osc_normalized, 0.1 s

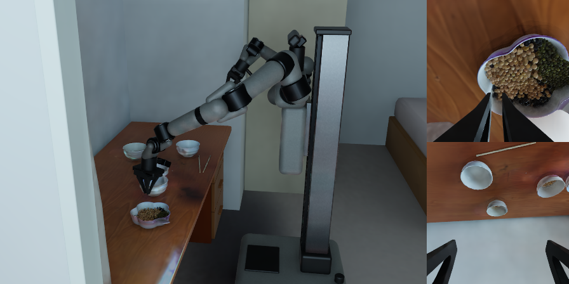R 272 -240 370, 55 7 -83, -1 100 8, 89. L 512 308 96, 9 7 -99, -90 43 -5, 10. Camera 70 1790 845, 12 -93 -34, -99 -13 0

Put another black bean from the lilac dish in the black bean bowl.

[0.000, 0.000, 0.000, 0.000, 0.000, 0.000, -0.98, -0.015, 0.115, -0.008, 0.021, 0.009, -0.094, 0.74]
